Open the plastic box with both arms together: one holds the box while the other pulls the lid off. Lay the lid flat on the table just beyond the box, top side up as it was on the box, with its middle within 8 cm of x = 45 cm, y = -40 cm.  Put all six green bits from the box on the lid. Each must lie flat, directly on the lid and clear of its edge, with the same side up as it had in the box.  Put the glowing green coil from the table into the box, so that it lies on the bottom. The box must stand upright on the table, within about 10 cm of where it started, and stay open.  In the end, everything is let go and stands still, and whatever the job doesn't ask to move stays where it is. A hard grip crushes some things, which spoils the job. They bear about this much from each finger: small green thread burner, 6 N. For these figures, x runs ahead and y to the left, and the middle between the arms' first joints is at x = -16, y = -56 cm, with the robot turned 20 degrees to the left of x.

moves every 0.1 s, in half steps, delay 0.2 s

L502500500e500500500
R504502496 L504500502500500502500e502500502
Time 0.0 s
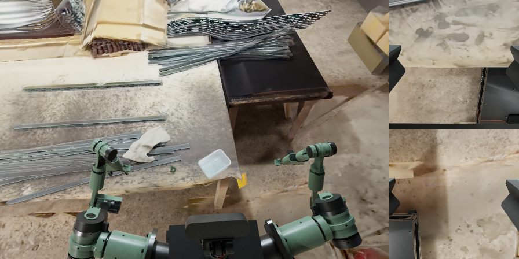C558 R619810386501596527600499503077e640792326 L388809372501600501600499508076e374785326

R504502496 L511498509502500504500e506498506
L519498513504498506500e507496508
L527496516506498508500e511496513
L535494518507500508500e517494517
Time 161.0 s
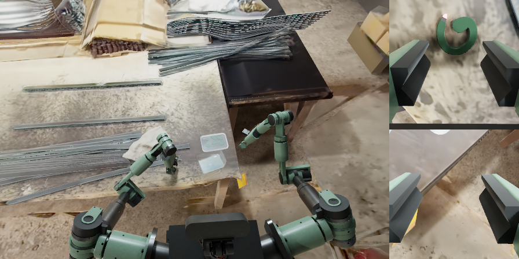C558 R563803417477595519563500578047e605779354 L461829389507600496530501595042e404777343

L500504502
L498504502
L498504500
L500504500
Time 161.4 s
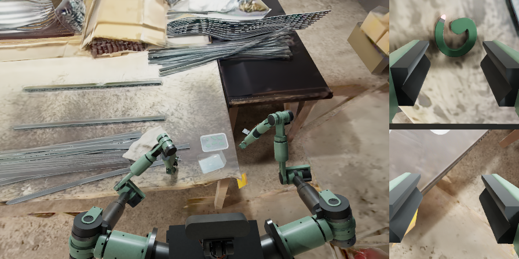C558 R563803417477595519563500578047e605779354 L461830389507600496530501595042e404777343

L500504500
L500504500
L500506500
L500506500
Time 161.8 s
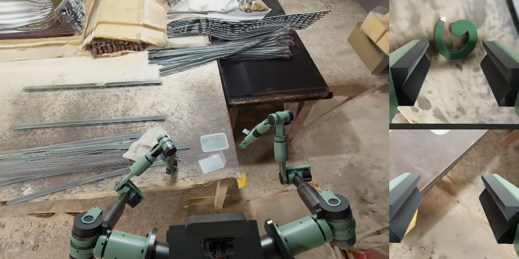C558 R563803417477595519563500578047e605779354 L460831389507600496530501595042e404777343

hold
hold
hold
hold
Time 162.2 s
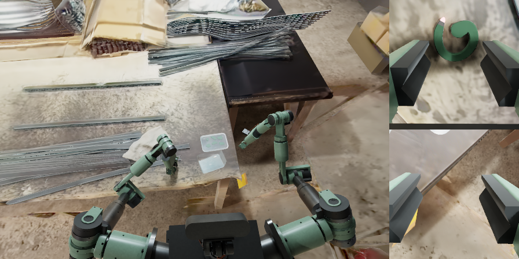C558 R563803417477595519563500578047e605779354 L460832389507600496530501595042e404777342

hold
L500502500
L500504500
L498504500
L498504502
L500506502
L500506500
L498504500
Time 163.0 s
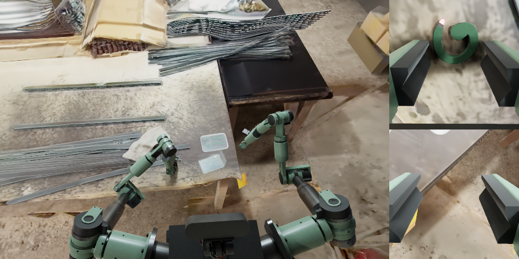C558 R563803417477595519563500578047e605779354 L460833389507600496530501595042e404778342

hold
L500502500500500500495
L500502500500500500495
hold
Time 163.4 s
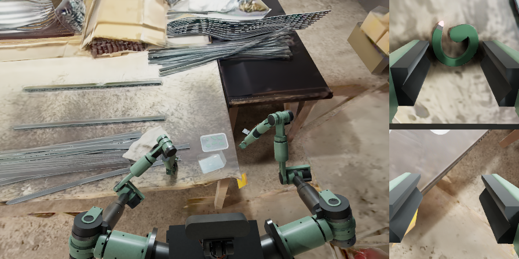C558 R563803417477595519563500578047e605779354 L460833389507600496530501595042e403778342

hold
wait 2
L500500502502500500493
L500500500502500500493
L502502500500500500495
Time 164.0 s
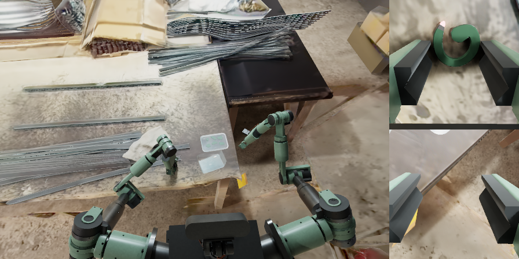C558 R563803417477595519563500578047e605779354 L460833389507600496530502595039e403778342

L496506502
hold
hold
hold
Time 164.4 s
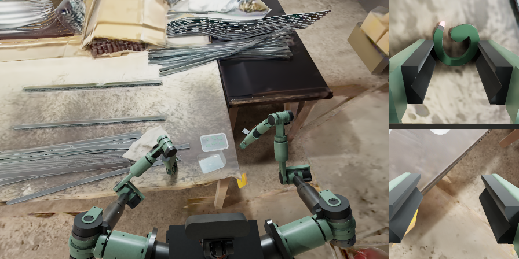C558 R563803417477595519563500578047e605779354 L460833389507600497530501595034e403778342

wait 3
L500498500
L500496500
L498486500
L500478500
L500474500
L500472500
L502472500
L502472500
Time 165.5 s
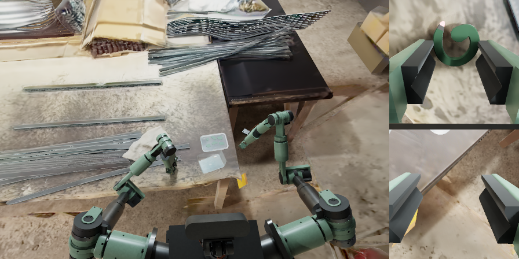C558 R563803417477595519563500578047e605779354 L460829389507600496530501595034e404776343

L502470500
L500470500
L500482500
L502484500
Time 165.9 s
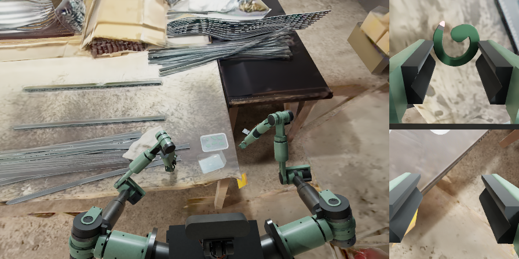C558 R563803417477595519563500578047e605779354 L459823389507600497530501595034e404774345

L502476500
L500470500
L500470500
L502472500
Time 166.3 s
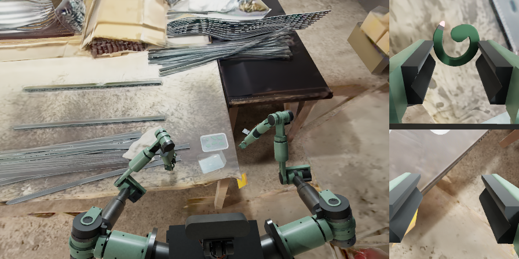C558 R563803417477595519563500578047e605779354 L459818389507600497530501595034e405772347

L502472500
L502482500
L502494500
hold
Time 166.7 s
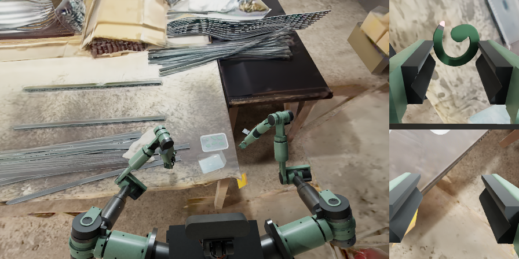C558 R563803417477595519563500578047e605779354 L459812389507600497530501595034e406770349

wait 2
L510500499500504500500e504498502
L538498498502518498500e515486511
L572496498502534498500e531468524
L601494494502546500500e546450533
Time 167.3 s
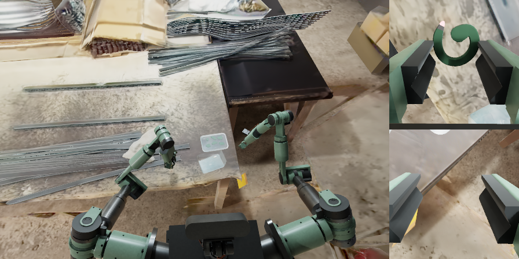C558 R563803417477595519563500578047e605779354 L461812389507600497533501594034e408768350

L617494491502556500500e558436538
L621496489504562502500e566426536
L617498489506560502500e572418532
L607502492506558504500e573412526
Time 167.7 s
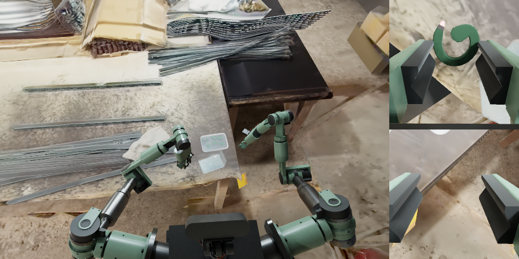C558 R563803417477595519563500578047e605779354 L483812387505600495566500575034e418758357

L592502504508552506500e575408521
L579498517510546505500e571412510
L566496530512540505500e566418504
L552492537514530505500e558428498
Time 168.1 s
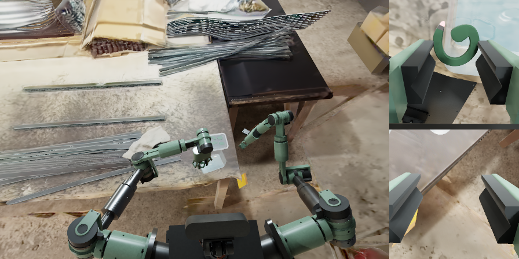C558 R563803417477595519563500578047e605779354 L505813387500600499591500540034e433740362

L540488538514524503500e546440495
L528488534510518503500e534456494
L517492521506508502500e522474495
L507496508e506490498
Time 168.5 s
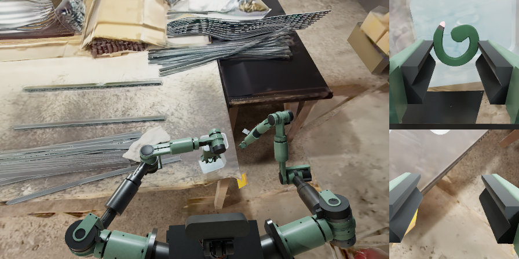C558 R563803417477595519563500578047e605779354 L515811394498600508598500519034e444726361

hold
hold
hold
hold
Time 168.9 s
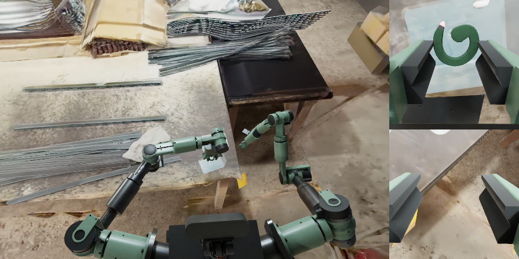C558 R563803417477595519563500578047e605779354 L517811396498599510599501517034e447723361

L500512498
L500522500
L500528500
L500526500
L500526500
L500528500e500502500
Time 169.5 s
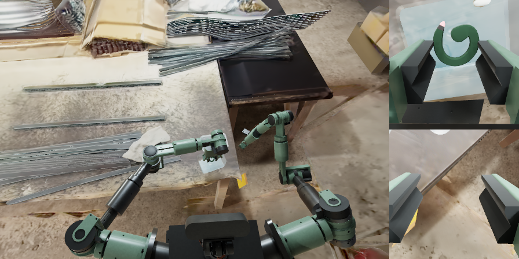C558 R563803417477595519563500578047e605779354 L517815396498599510599501517034e447725360

L500528500e500500500
L498524502
L500526500
L500528500
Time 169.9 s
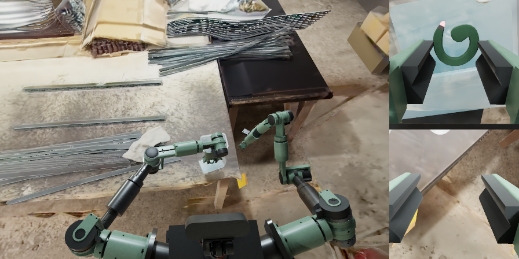C558 R563803417477595519563500578047e605779354 L517821396498599510599501517034e448727359

L500528498
L500528500
L500522500
L500516498e500496502
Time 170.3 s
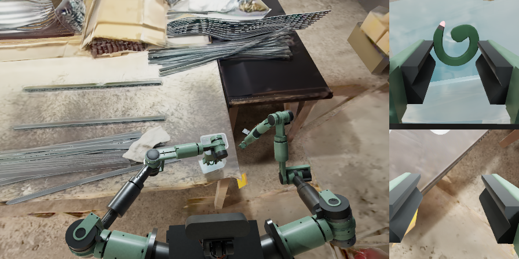C558 R563803417477595519563500578047e605779354 L517826396498599510599501517034e449730358

L500512500e500492502
L500508502
L500506500
L500504500500500500510
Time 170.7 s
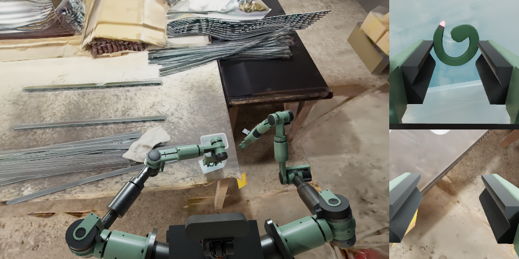C558 R563803417477595519563500578047e605779354 L517830396498599510599501517034e450730358

L500502500500500500510
L500500500500500500508
hold
hold
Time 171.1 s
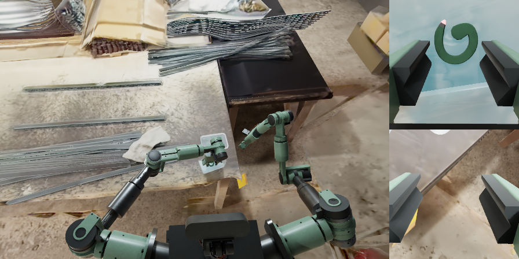C558 R563803417477595519563500578047e605779354 L517830396498599510599501517042e450730358

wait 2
L500488500
L498476500
L500472500
L500472502
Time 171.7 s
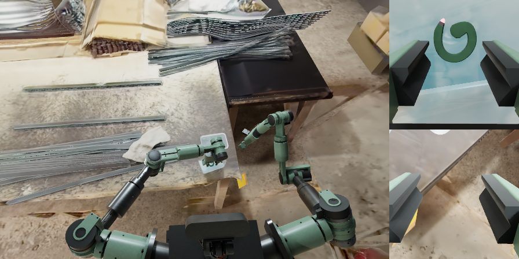C558 R563803417477595519563500578047e605779354 L517829396498599510599501516042e450730358

L500472500
L500472500e493470510
L500472502e495468510
L500470504
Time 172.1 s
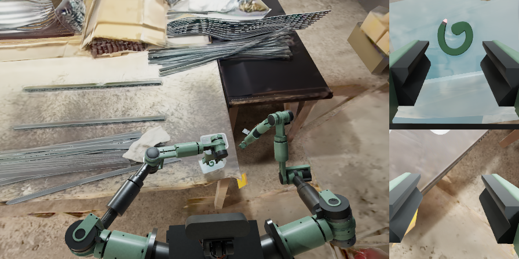C558 R563803417477595519563500578047e605779354 L517823396498599510599501516042e448726359

L500482502
L500482500
L498476500
L500472502
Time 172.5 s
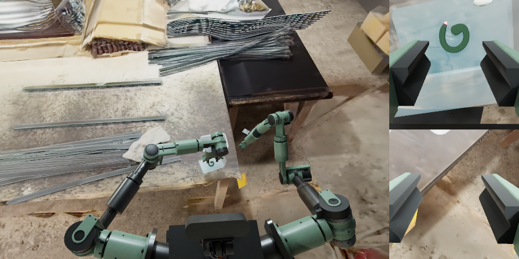C558 R563803417477595519563500578047e605779354 L517818396498599510599501516042e448721360

L500472500
L500472500
L500472500
L500482500e496478504
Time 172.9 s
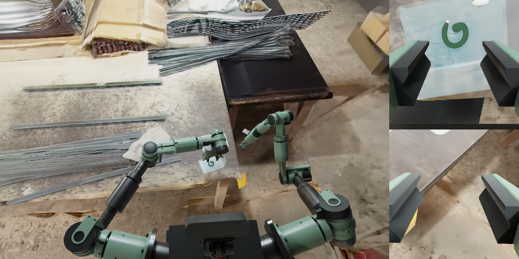C558 R563803417477595519563500578047e605779354 L517812396498599510599501516042e447718361

L500494502e498484502
hold
hold
hold
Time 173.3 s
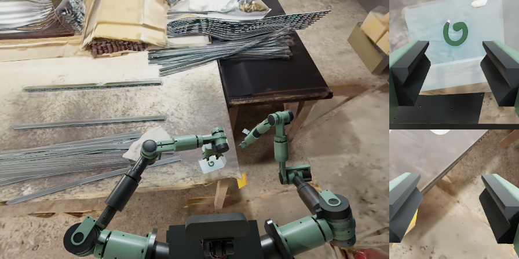C558 R563803417477595519563500578047e605779354 L517809396498599510599501516042e447714362

L494500498e490498505
L480498493e473498512
L463496486e455496519
L445494481498500502500e436494524
L429492474e424492525
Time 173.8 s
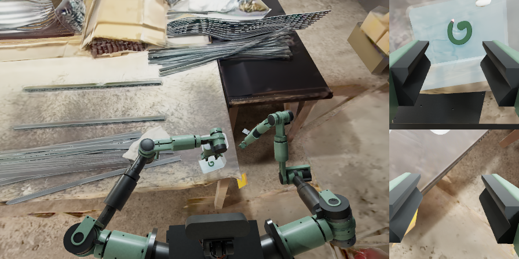C558 R563803417477595519563500578047e605779354 L514809395498599510599500516042e443714363

L420488467e410492527
L414486465e402492522
L410482460e403492518
L412480459e405492512
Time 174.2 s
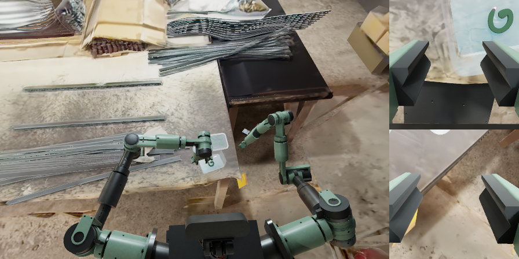C558 R563803417477595519563500578047e605779354 L499807388497600509599501516042e426712369

L420482461e411492507
L430486466502500498500e424494501
L448488473e440494500
L469492486e466496498
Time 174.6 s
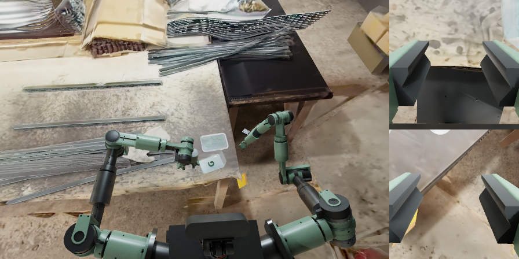C558 R563803417477595519563500578047e605779354 L481803379497600509599501516042e408711371

L488498495e486498499
hold
hold
hold
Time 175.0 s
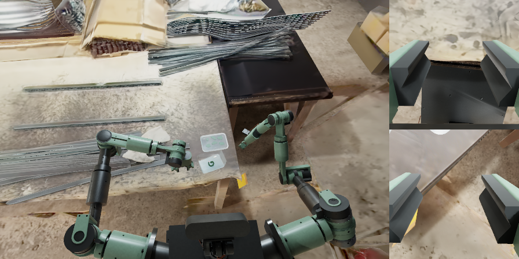C558 R563803417477595519563500578047e605779354 L476802376498600510599501516042e401710371

hold
hold
hold
hold
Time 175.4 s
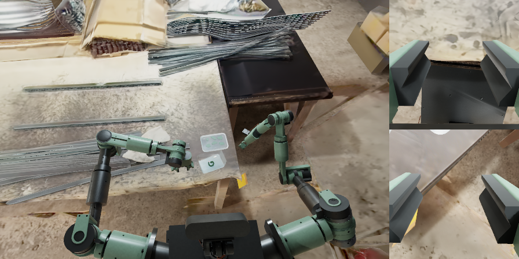C558 R563803417477595519563500578047e605779354 L476802376498600510599501516042e401710371

hold
hold
hold
hold
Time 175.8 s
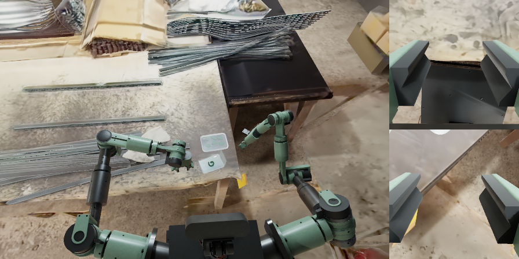C558 R563803417477595519563500578047e605779354 L476802376498600510599501516042e401710371

hold
hold
hold
hold
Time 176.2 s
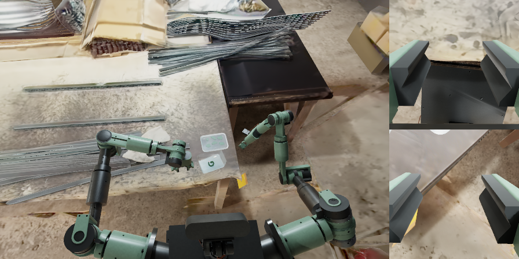C558 R563803417477595519563500578047e605779354 L476802376498600510599501516042e401710371

done
